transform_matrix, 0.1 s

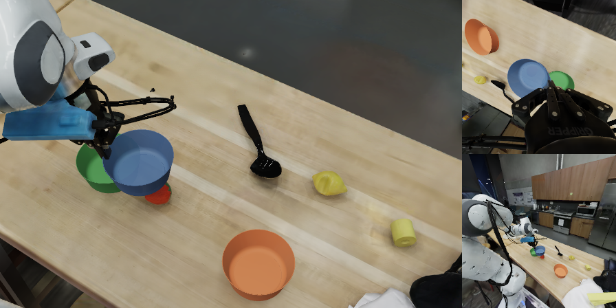R 378 66 132, 6 -22 -97, -20 95 -23, 2. Camera -100 -360 897, 57 23 -79, 38 -93 0
matrix: -0.979 -0.198 0.057 0.378 -0.206 0.954 -0.218 0.066 -0.011 -0.225 -0.974 0.132; gripper: 0.002

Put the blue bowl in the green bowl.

matrix: -0.985 -0.171 0.034 0.406 -0.174 0.960 -0.220 0.143 0.005 -0.223 -0.975 0.116; gripper: 0.000
